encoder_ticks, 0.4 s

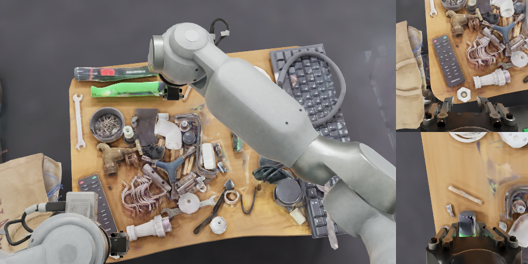R joints -5 88 -23 57 140 42 69, 634 54 28, 29 13 -95, -96 7 -29, 30. L joints -17 -22 73 -136 -140 19 -71, 296 191 94, 20 -2 -98, -11 -99 0, 43. Camera 127 47 1009, 37 -5 -93, -12 -99 0
1987,3051,1788,2699,3636,2528,2836,30,1853,1794,2877,497,453,2266,1240,43

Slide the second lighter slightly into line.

1997,3044,1765,2701,3665,2538,2824,44,1853,1794,2877,497,453,2266,1240,44
